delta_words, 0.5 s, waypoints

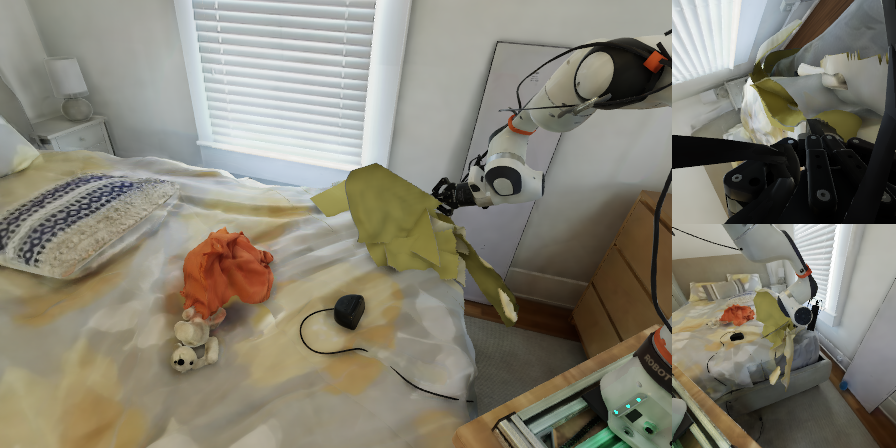R 322 578 1023, -73 45 51, 20 86 -48, 0. Camera 712, 2 56 83, 100 -4 0

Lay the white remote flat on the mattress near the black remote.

R left 3 up 1 near 10 cw 3 tipright 2
